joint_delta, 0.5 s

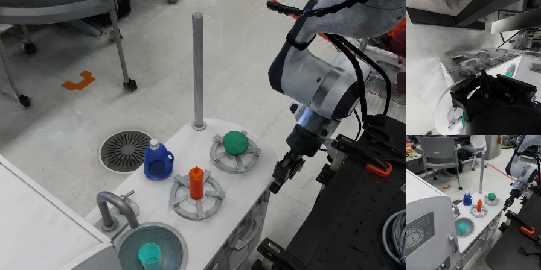R joints -18 71 -8 -98 69 135 -86, 466 -123 36, 9 58 -81, -4 82 57, 0. Camera 257 404 814, 43 -52 -74, -77 -64 0

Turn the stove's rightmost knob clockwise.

R490599505597506504498499
